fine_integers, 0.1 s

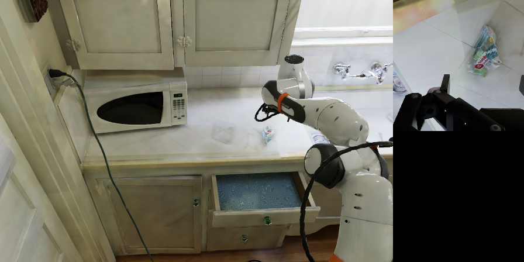R 666 -479 151, 12 -13 -98, 76 65 0, 87. Camera 25 421 1064, 59 -42 -69, -58 -81 0
66633,-47932,15117,12452,27054,-1065,8743

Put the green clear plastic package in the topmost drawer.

68098,-46779,13076,12128,27256,-957,8800
